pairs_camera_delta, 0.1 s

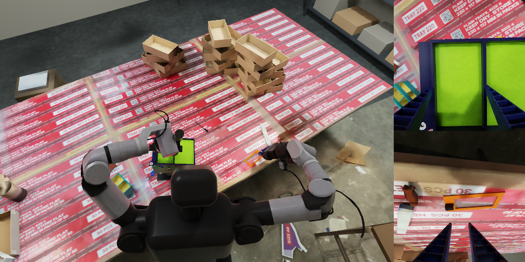R 366 122 1303, -34 18 92, -77 50 -39, 30. L -153 97 1132, -12 18 98, 99 5 11, 87. Camera 1220, -3 -55 -83

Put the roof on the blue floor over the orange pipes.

R: position x=+8 y=-5 z=+1 rotation rx=+1.1 ry=+1.3 rz=-0.9 | L: rotation rx=+0.0 ry=+0.0 rz=+0.1 grip=-40
